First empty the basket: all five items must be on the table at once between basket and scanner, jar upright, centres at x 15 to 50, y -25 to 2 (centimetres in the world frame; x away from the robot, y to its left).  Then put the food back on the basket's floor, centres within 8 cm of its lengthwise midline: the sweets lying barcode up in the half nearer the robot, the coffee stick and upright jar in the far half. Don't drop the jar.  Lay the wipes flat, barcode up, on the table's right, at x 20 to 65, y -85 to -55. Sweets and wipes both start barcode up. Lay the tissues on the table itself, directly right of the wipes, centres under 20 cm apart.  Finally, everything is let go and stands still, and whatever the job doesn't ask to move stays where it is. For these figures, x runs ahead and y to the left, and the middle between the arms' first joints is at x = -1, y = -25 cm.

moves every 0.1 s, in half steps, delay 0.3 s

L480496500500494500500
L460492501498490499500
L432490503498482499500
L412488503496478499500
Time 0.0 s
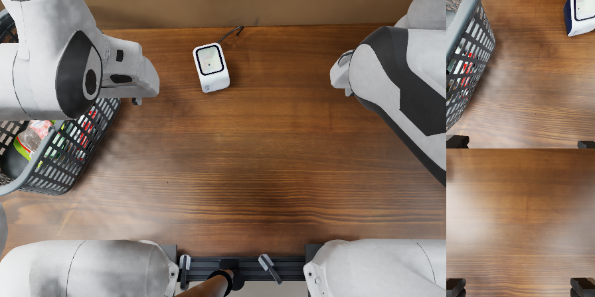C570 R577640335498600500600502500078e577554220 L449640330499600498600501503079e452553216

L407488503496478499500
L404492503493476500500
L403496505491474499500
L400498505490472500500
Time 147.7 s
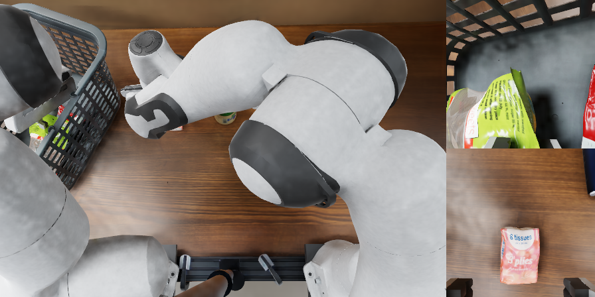C570 R465702356499600498599501511068e531577294 L383696342482589458539546580018e437563297

L481512496500496507490
L481512496501496506490
L481514496499496504490
L482514497498496506490
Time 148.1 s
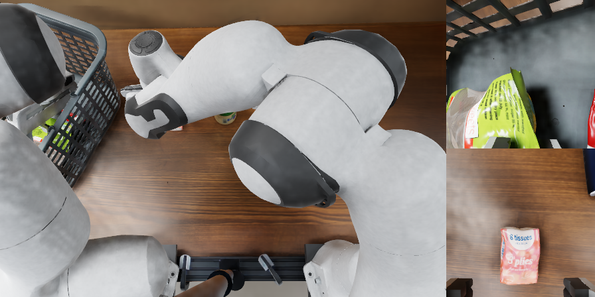C570 R465702356499600498599501511068e531577294 L383701341482589457539546580018e436565299

L482510497498496506490
L481504499500494507490
L482498502501494506490
L480494500501494506490
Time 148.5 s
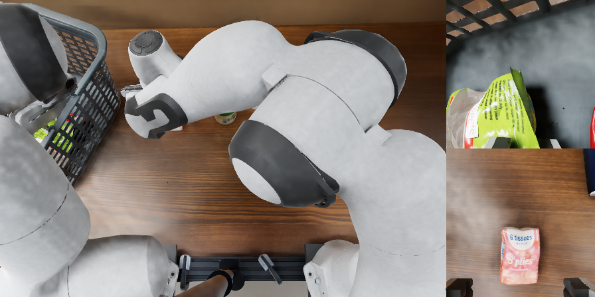C570 R465702356499600498599501511068e531577294 L383704341482589457539546579018e436567301

L480494500499496504490
L481494499499496504490
L484494498499496504490
L488496499
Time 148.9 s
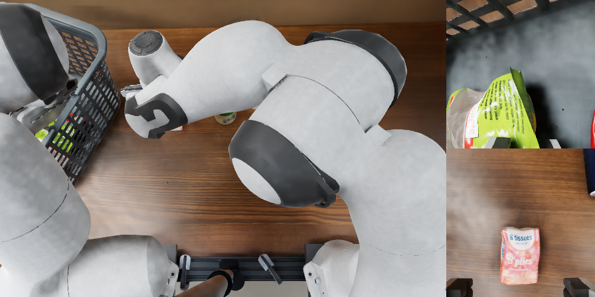C570 R465702356499600498599501511068e531577294 L383704341482589458539546580018e436567302

L494496498
hold
hold
hold
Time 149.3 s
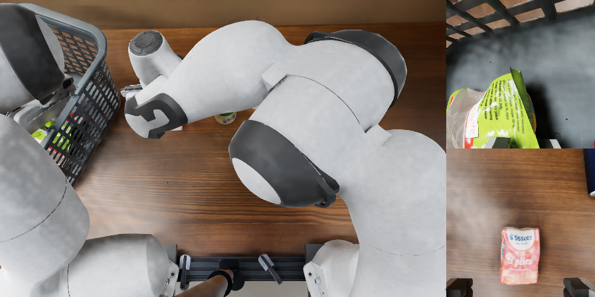C570 R465702356499600498599501511068e531577294 L380704341481589458536546581018e435567301

hold
hold
hold
hold
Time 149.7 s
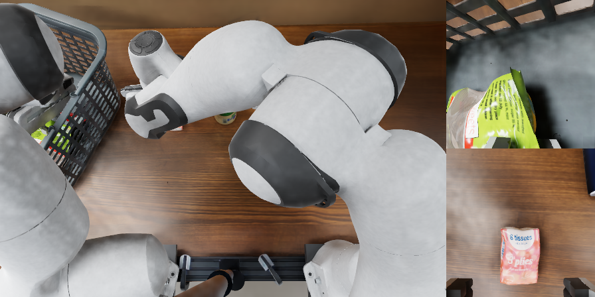C570 R465702356499600498599501511068e531577294 L380704341481589458536547581018e435567301

hold
L500500500500500500540
L500500500500500500540
L500500500500500500533
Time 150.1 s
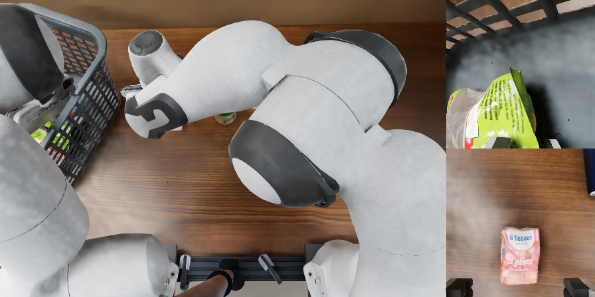C570 R465702356499600498599501511068e531577294 L380704341481588457536547580018e435567301

L500500500500500500512
hold
hold
hold
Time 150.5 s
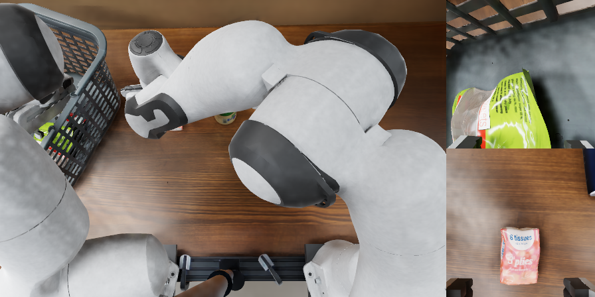C570 R465702356499600498599501511068e531577294 L380704341481588457536547580059e435567301

R500516503501502498500 L506480509
R500536507503504500500 L509460519
R497550510 L513432524
R494558513504504498500 L515410523
R491558513504504498500 L516398519
R489542512 L513392509
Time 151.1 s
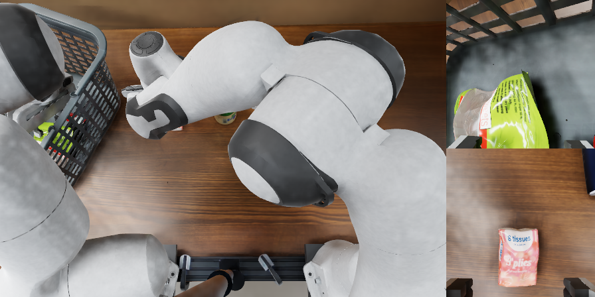C570 R465704356500600498600500510068e530578295 L380702342480588456536548580059e435567301

R489526509 L510390500
R488512506 L509390494
R489504505 L506416492
R492506504 L507418490
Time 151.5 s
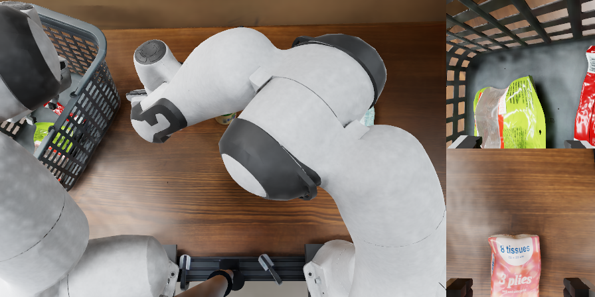C570 R466711358501600499600499508068e528582297 L381689346480588456535548580059e437562295

R494512501 L505416489501506496500
R497516500 L505414489501506496500
R500516500 L505426493501506496500
R500518500 L505434493502506497500
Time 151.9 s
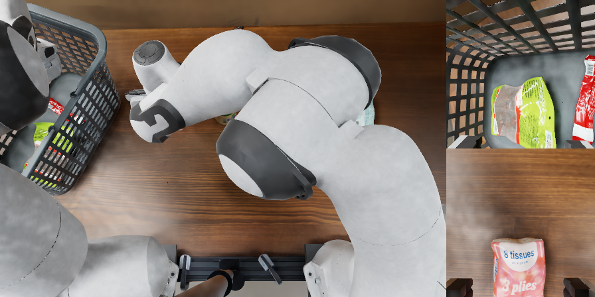C570 R465712358501600500600500508068e527584297 L382676346480588456534548581059e439557287

R500516500 L503444492501506496500
R499516502 L503452492501506496500
R499514502 L503458492501506496500
R499512502 L503466492501506496500
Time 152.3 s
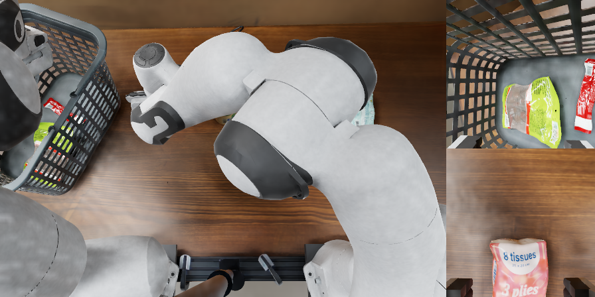C570 R465714358501600500600499508068e526585298 L382665346480588456534548581059e440554281

R499514502 L503476492501506496500
R500518500 L503486492501506496500
R500518500 L502492494501506496500
R500520500 L503494495501506496500
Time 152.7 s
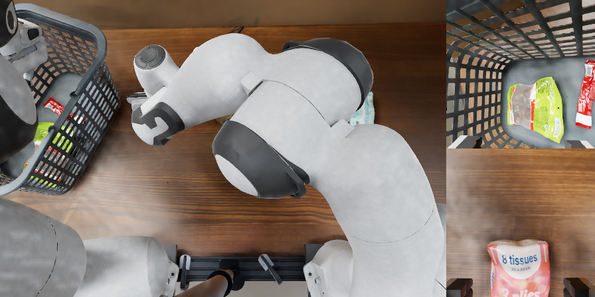C570 R465715358501600500600499508068e526586298 L382660346480588456534548581059e440552278

R497522500 L502494494501506496500
R497520500 L502494494501506496500
R497514500 L503494495
R497510500 L503496495
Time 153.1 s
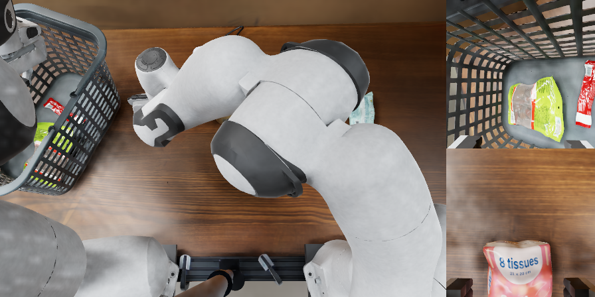C570 R465718358501600500600499508068e525587299 L382659346480588456534548581059e441552277

R499506502 L506498495
L506502495
R500502500500502500495 L506504495
R500502500500502500495 L504504498
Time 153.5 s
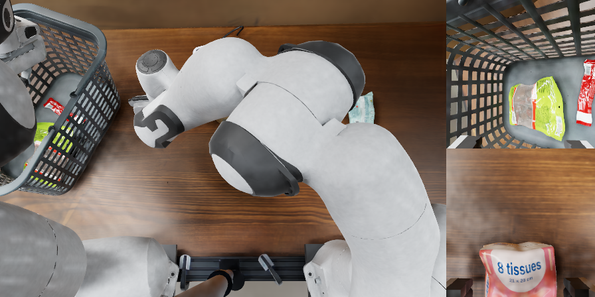C570 R465719358501600500600499508068e525588299 L382658346480588457536548580059e441552277

R500502500500500500494
R500502500500500500494
R500502500500500500494
R500500500500500500494
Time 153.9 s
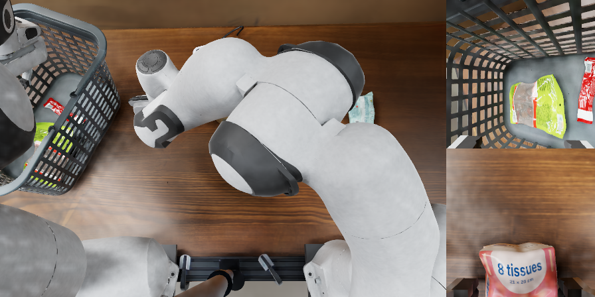C570 R465720358501600500600499507060e525589299 L382658345480588457537547580059e441552276

R500500500500500500494
R500500500500500500494
R500500500500500500494
R500500500500500500495
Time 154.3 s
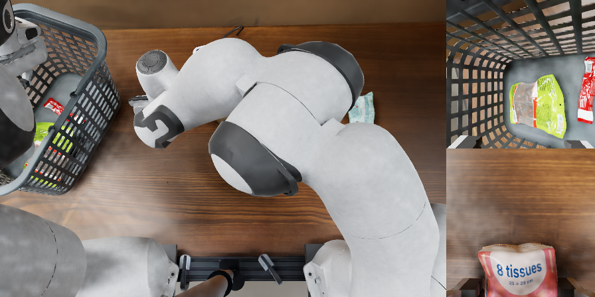C570 R465720358501600500600499507051e525589299 L382658345480588457537547580059e441552276

R500500500500500500495
R500500500500500500507
hold
hold
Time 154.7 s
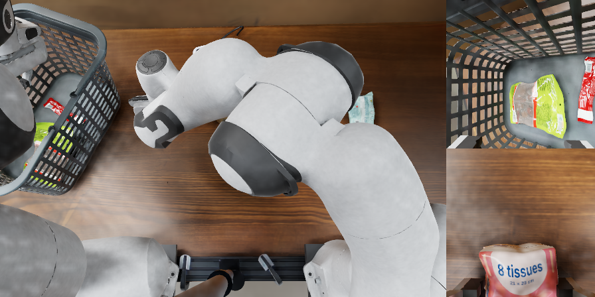C570 R465720358501600500600499507049e525589299 L382658345481588457537547580059e441552276

hold
R498480499
R498460499
R501438498
R505418496
R522402493
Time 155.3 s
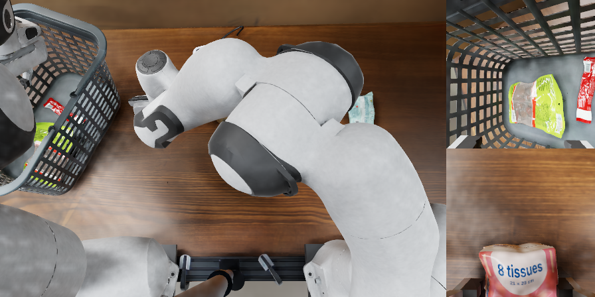C570 R464720358501600500600499507049e525588299 L382658345481588457537547580059e441552276

R537392490497504498500
R545404485495504497500
R566416483495504497500
R583426483495502497500
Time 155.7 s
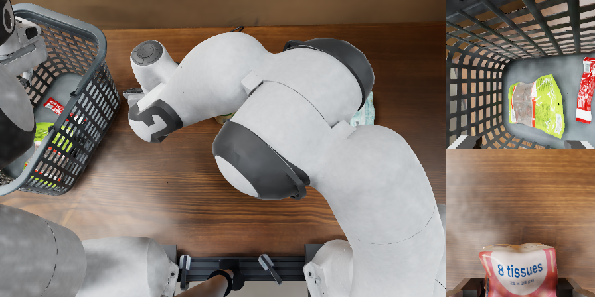C570 R463711361499600502600501507049e527584297 L382658345481588457537547580059e441552276

R599430485494502498500
R585444484494500498500
R590450483494498498500
R596458482494496498500
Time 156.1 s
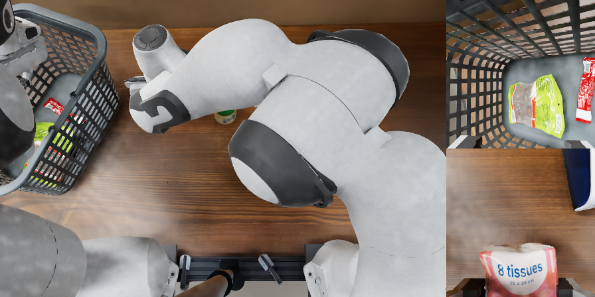C570 R468700362500600503600500505049e532576294 L382658345481588457537547580059e441552276

R608460483494496498500
R590466483494496498500
R592468485496496499500
R595472484496494502500
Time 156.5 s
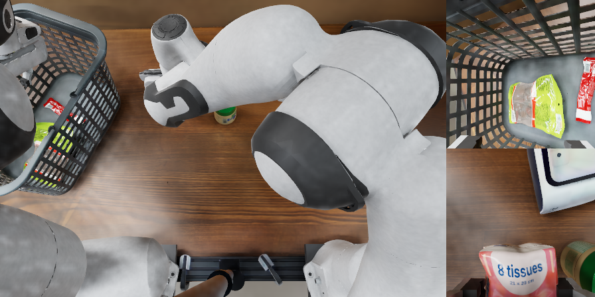C570 R478695363500600502600500503049e537571293 L382658345481588457537547580059e441552276

R604474485496494502500
R585478484
R589480485
R590482483
